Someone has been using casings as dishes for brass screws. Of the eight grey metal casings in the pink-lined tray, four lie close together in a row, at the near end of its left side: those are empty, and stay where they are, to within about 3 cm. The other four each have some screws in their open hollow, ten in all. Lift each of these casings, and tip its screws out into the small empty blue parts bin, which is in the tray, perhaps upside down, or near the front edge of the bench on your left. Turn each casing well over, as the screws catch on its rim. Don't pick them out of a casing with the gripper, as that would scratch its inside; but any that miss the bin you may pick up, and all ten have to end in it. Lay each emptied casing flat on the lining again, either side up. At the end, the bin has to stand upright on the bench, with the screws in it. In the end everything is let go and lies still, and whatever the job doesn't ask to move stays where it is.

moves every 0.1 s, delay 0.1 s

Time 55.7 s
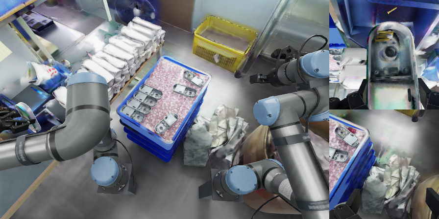C561 R610659373503588548600501492087 L352682342537566565413500550066

L499499501520500489490
L500499501519500489490
L499498501519500490490
L499498500519500490490
L499498500520500490490
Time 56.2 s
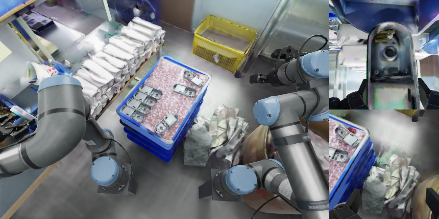C561 R610659373503588548600501492087 L352681342547536581413500550066

L500499500520500490490
L500499500520500489490
L500499500519500489490
L499499500519500489490
L499499500519500490490
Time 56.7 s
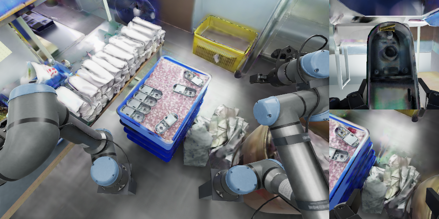C561 R610659373503588548600501492087 L353681342550502587413500550066

L499499500520500489490
L500498500520500489490
L501499500513500493490
L501500500505500497490
hold
